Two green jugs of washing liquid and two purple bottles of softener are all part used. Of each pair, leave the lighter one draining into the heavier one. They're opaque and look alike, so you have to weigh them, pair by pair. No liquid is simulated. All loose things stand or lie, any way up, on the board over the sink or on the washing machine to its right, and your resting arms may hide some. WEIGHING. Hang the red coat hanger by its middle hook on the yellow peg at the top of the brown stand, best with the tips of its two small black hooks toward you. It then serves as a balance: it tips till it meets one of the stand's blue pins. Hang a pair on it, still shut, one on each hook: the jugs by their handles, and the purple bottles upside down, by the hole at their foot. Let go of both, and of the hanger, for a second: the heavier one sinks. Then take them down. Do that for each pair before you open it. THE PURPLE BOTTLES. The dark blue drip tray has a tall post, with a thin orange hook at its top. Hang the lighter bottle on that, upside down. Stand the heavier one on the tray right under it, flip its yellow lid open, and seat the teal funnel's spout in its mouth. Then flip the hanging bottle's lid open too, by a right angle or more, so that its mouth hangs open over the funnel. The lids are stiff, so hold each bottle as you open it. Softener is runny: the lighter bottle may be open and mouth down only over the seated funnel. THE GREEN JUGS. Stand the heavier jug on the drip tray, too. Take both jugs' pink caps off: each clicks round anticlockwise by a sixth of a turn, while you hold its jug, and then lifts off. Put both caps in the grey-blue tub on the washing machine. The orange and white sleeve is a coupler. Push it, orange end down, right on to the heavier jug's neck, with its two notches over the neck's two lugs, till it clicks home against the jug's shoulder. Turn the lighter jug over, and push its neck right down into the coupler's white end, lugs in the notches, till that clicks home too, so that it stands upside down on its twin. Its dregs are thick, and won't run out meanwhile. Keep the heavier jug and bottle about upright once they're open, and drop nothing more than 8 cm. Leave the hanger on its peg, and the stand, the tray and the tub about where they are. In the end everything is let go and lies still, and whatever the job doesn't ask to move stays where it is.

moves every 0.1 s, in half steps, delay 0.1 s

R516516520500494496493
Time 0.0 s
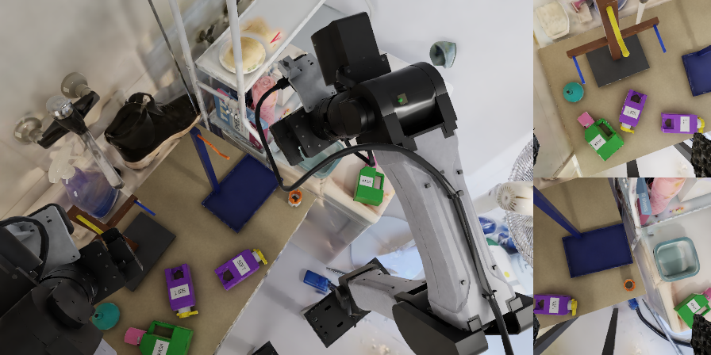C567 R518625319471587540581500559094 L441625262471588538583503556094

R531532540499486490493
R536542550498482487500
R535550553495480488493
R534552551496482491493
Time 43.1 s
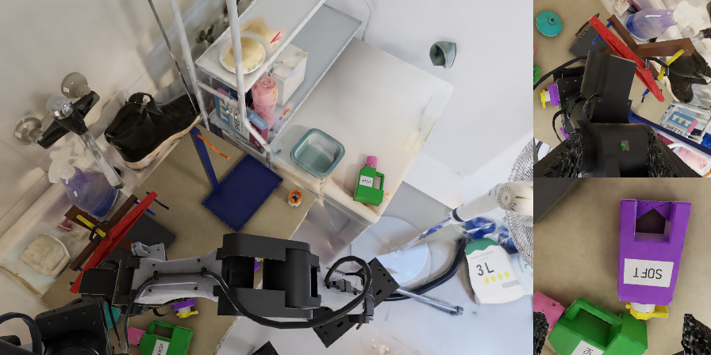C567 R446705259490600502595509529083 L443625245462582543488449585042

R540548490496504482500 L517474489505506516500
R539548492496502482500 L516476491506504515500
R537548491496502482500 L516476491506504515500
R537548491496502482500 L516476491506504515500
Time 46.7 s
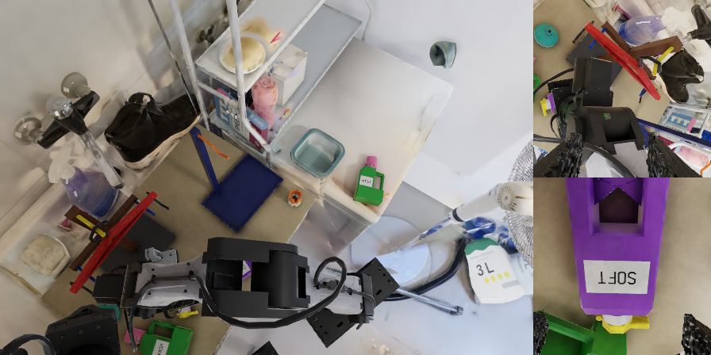C567 R452715258500600500596500527083 L447621243456577546495447585042

R492568498
R496566498502500501500
R496556498502500501500
R489534499
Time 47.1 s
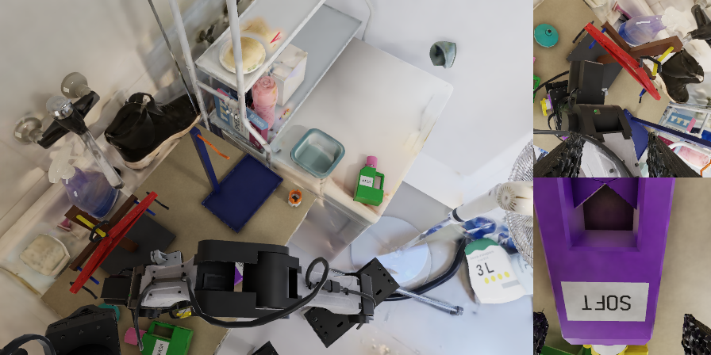C567 R454723258502600500596498527083 L447621243456577546495447585042

R488522498
R488516498
R490516497
R492516498501500503460
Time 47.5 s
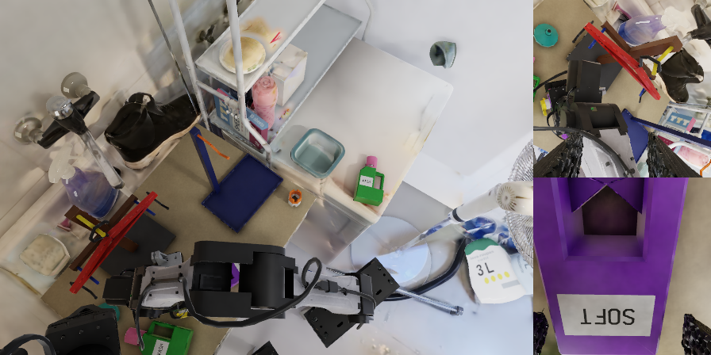C567 R453724258502600500596498527083 L447621243456577546495447585042

R492516498501500503460
R494512499501500503460
R496512500501500503460
R496510500502500501460
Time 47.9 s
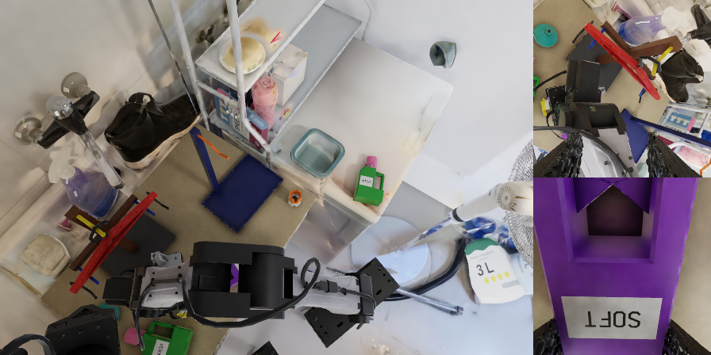C567 R453724258501600500596499527056 L447621243456577546495447585042

R498510499502500501460
R512510500501498494490
R523510499501498489490
R526476498501498489490
R523442499501498489490
R501410498500494500490
R478376499501490510490
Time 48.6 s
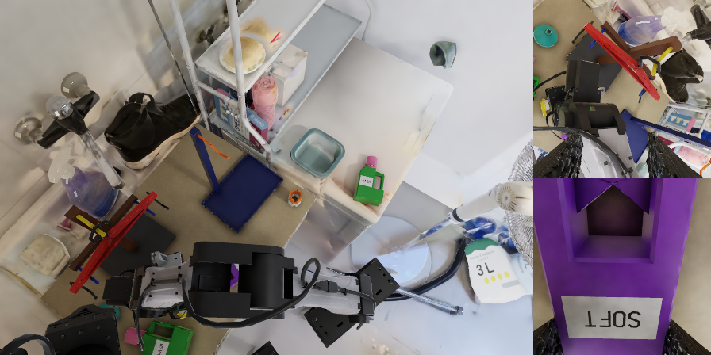C567 R454724257504600500596496527056 L447621243456577546495447585042

R453370515502482529490
R436372529505474541490
R447402546508468548490
R458436559511464550490
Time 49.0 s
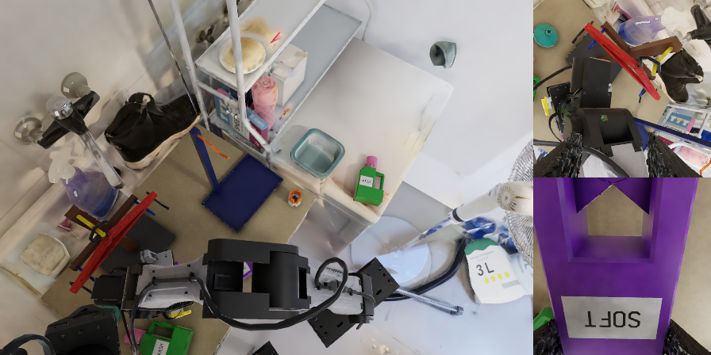C567 R448712258491600500593508536056 L447621243456577546495447585042

R472460567516462550490
R464464565518460554490
R457458556522456560490
R452450554524454564490
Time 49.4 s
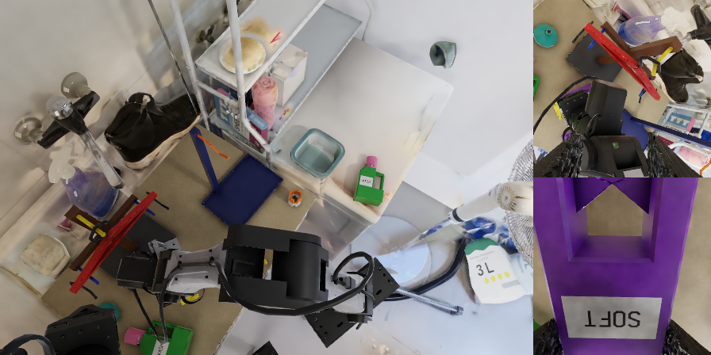C567 R454717266479598503585517550056 L447621243456577546495447585042

R451442555528456566490
R448434558531456568490
R445422563535458569490
R443412569539460570490
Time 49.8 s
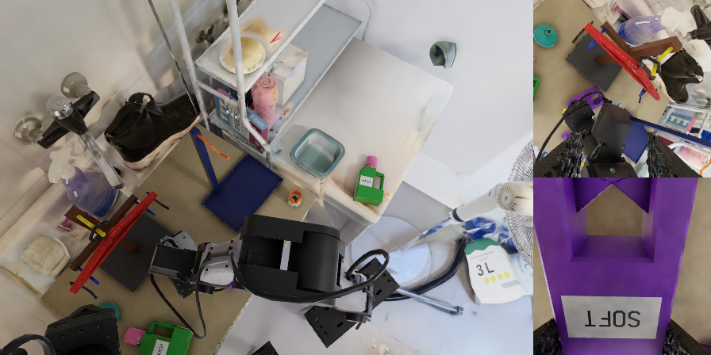C567 R457720273462592507571525566056 L447621243456577546495447585042

R447404571542464569490
R451398571546464569490
R462396568550466566490
R470392566554466564490
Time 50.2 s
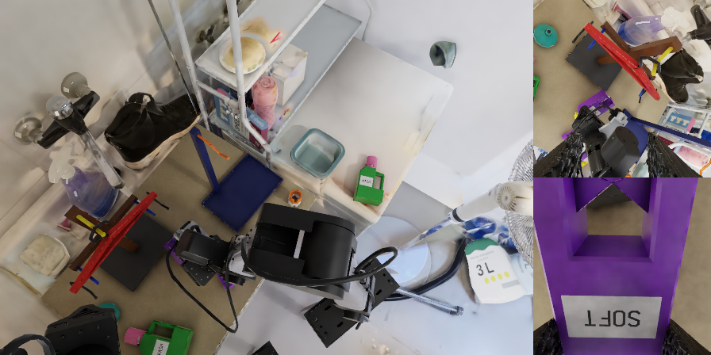C567 R460719281446584512558526577056 L447621243456577546495447585042

R472382562557470563490
R473372561560472565490
R475366557559476562490
R480364557561480559490
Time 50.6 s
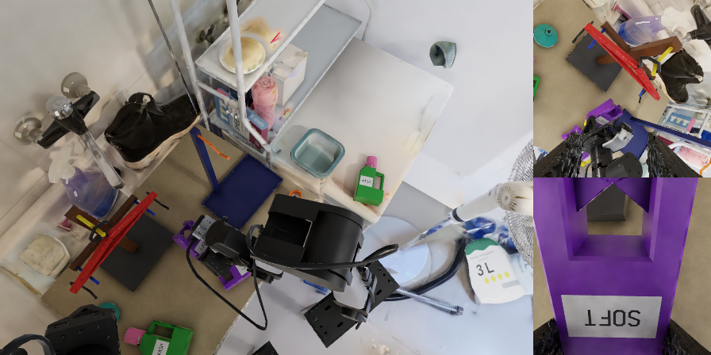C567 R467715288432570521545517588056 L447621243456577546495447585042

R482364557559484555490
R485364556559486551490
R467380548548488545490
R452396537539490537490
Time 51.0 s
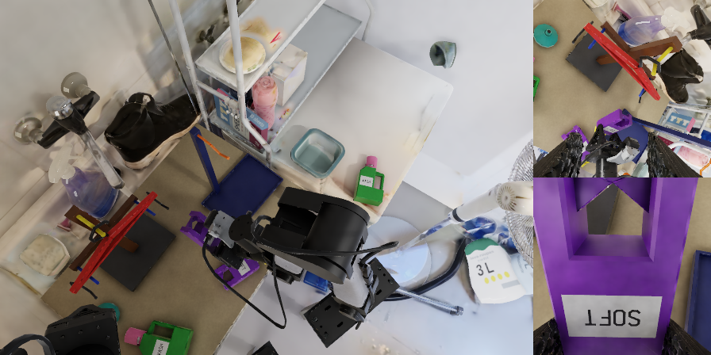C567 R471710293425559528540507591056 L447621243456577546495447585042

R442412530530492533490
R444426526524494527490
R446436527520496525490
R449442527520498522490
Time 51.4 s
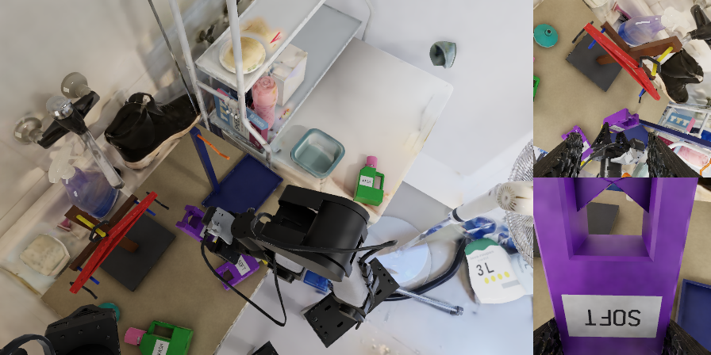C567 R467705296421552531538503592056 L447621243456577546495447585042

R451446523518498521490
R453442522518498521490
R460440523518498521490
R464438524518500521490
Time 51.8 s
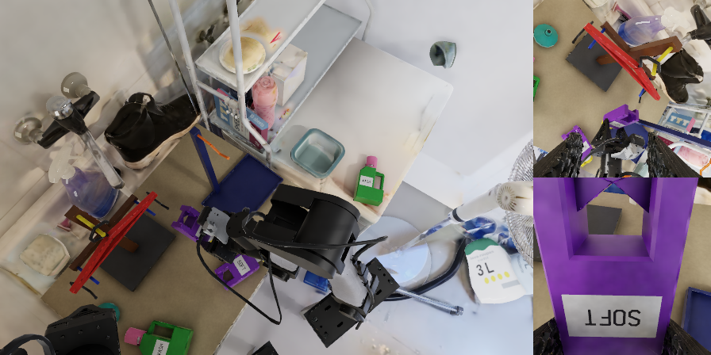C567 R465706295420552530537503593056 L447621243456577546495447585042

R467440523518500521490
R467440523518500521490
R467440523516500520490
R471444520515500518490
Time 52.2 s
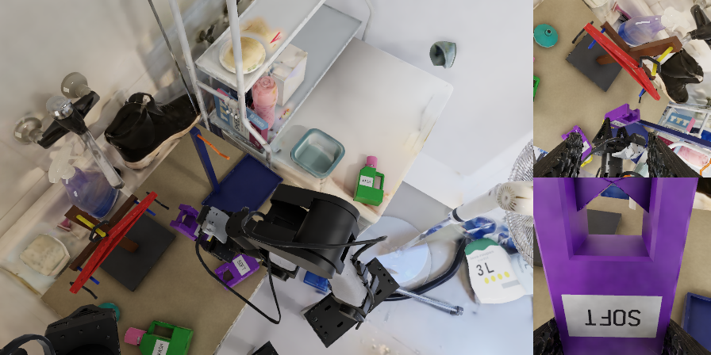C567 R463704297419549531537502593056 L447621243456577546495447585042

R481456514513500514490
R488468509509500509490
R492474507505500507490
R495482504
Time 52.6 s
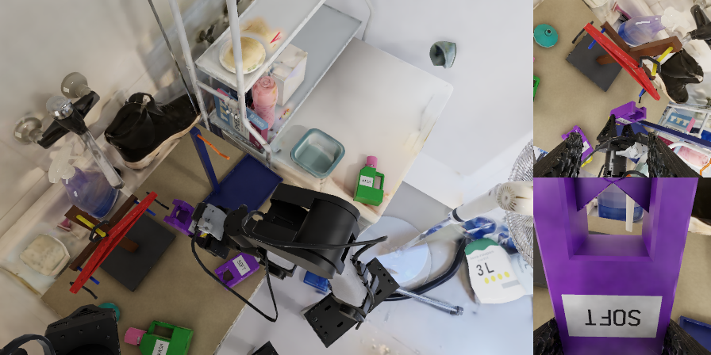C567 R461700298417544533537499593056 L447621243456577546495447585042

R496488503
hold
hold
hold
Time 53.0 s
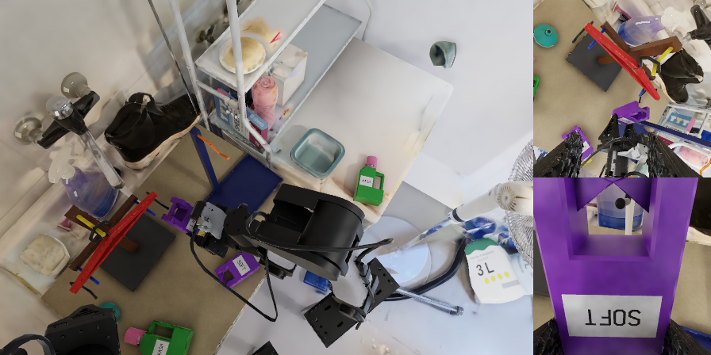C567 R461699298416542534537499593056 L447621243456577546495447585042

hold
R495508504497500496490
R488514509
R481512510
R478516506496500495490
R493528501494500490490
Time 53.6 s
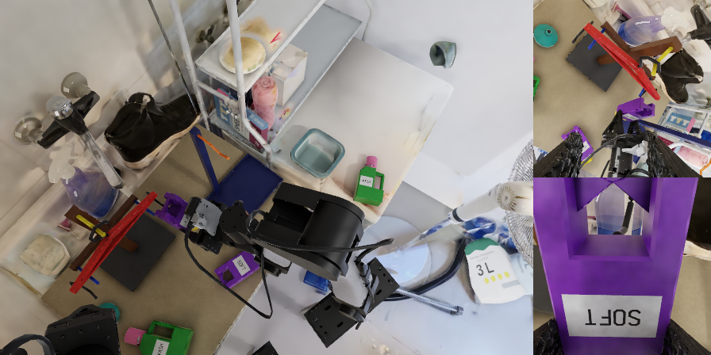C567 R456695301414537535537498593056 L447621243456577546495447585042

R500534500492500489490
R488540505492500489490
R475544509494500490490
R466548516493500492490
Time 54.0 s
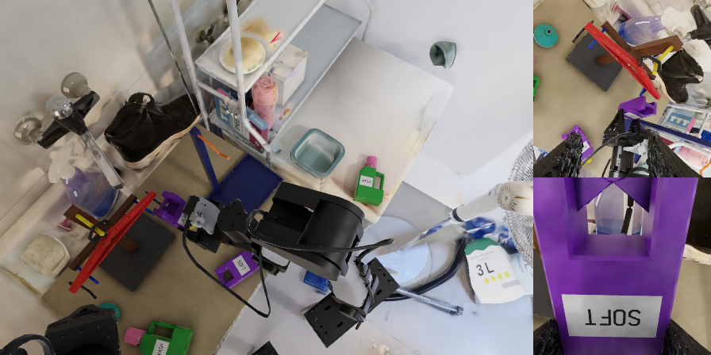C567 R455694302414536535537498593056 L447621243456577546495447585042

R465556517493500492490
R483578511492500486490
R500596504488502480490
R507606488486500476490
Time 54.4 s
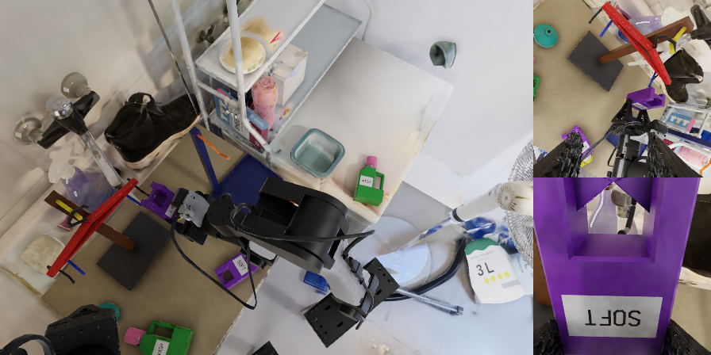C567 R448693306412529537538497593056 L447621243456577546495447585042

R509608475485500473490
R508610468483500472490
R511610467481500469490
R510610465482498467490
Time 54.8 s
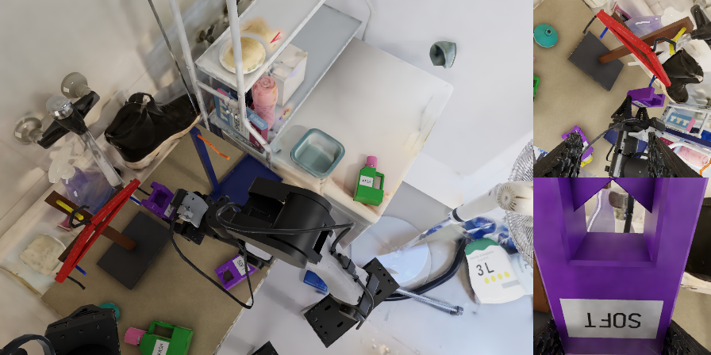C567 R447695305412528539539497592056 L447621243456577546495447585042

R509604464483496468490
R508606461483494468490
R506606460482492470490
R504600459484492471490
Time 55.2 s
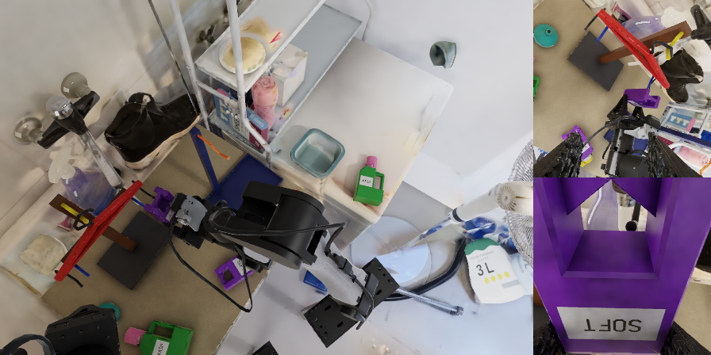C567 R447698304413530539540498592056 L447621243456577546495447585042

R504592463485492473490
R504582468486494476490
R504574472487494477490
R505566475488494480490
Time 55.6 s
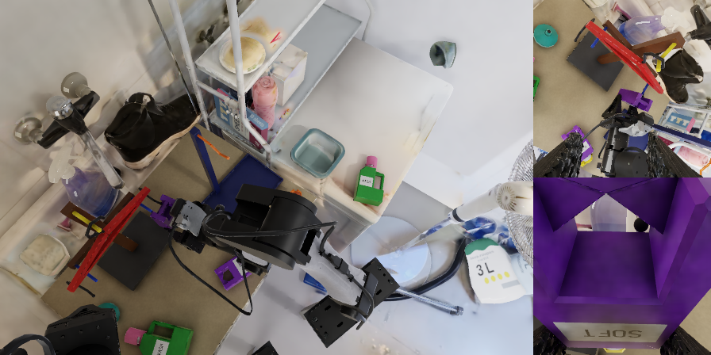C567 R447703302414535537539498592056 L447621243456577546495447585042

R503558479491494484490
R507552483492496486490
R513550484492498486490
R511534488494498490490
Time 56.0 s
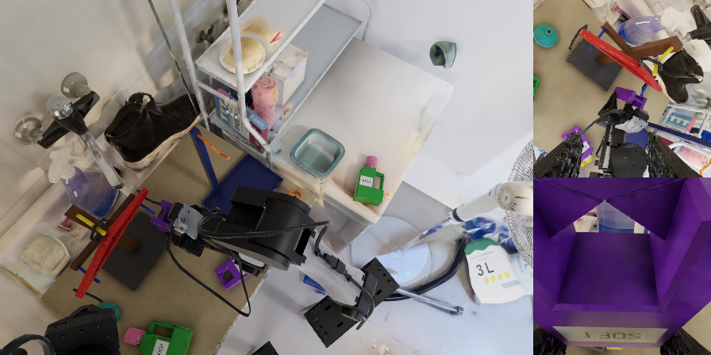C567 R446708300416540535538498593056 L447621243456577546495447585042

R507514492496498495490
R504504497
R504502497
hold
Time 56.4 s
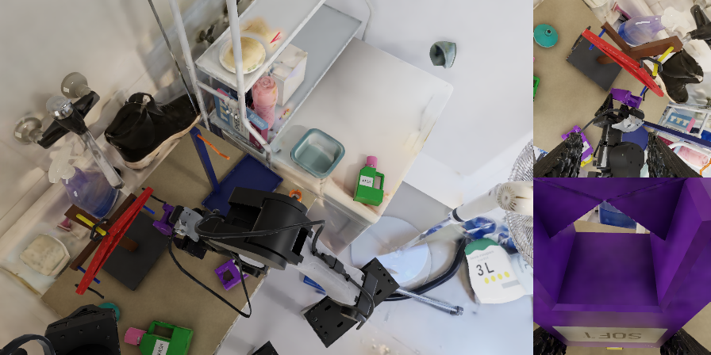C567 R447710299416543534537498593056 L447621243456577546495447585042

hold
hold
hold
hold
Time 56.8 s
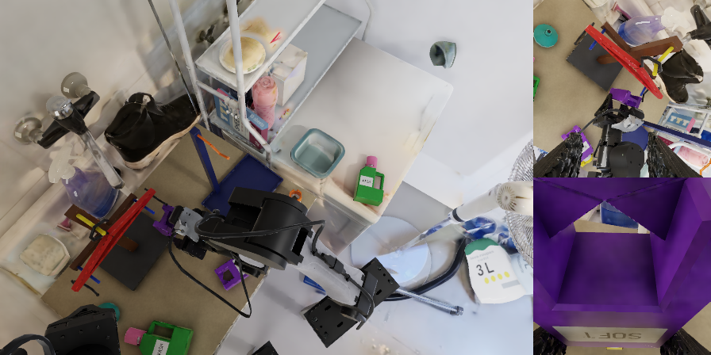C567 R447710299416543534537499593056 L447621243456577546495447585042

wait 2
R501496503
R499496502
R499496502
R504492505500498500490
R512490511499496497490
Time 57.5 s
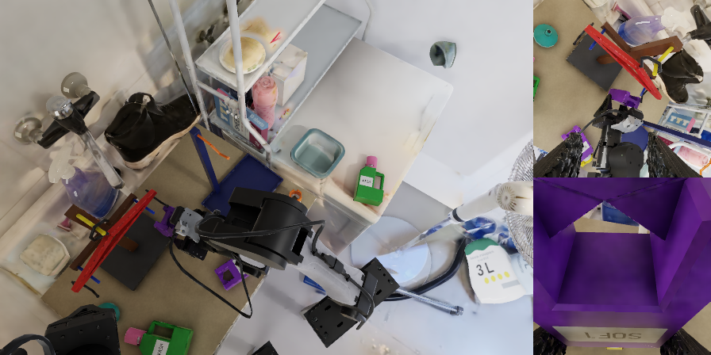C567 R447710299416543533536499593056 L447621243456577546495447585042

R518484521
R521476532499500497490
R508454527504500502490
R496440520508500507490
